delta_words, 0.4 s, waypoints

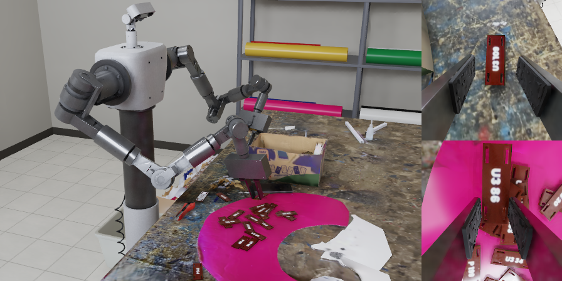R 178 818 1629, 30 95 6, 79 -22 -57, 27. L 161 814 2154, -38 81 -45, -77 0 64, 43. Camera 868, 0 34 94, 100 0 0

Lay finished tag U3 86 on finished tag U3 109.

R left 62 up 58 away 65 tipaway 6 cw 2 tipleft 4 close 11 L left 2 up 86 near 51 tipaway 1 cw 1 tipright 1 open 1
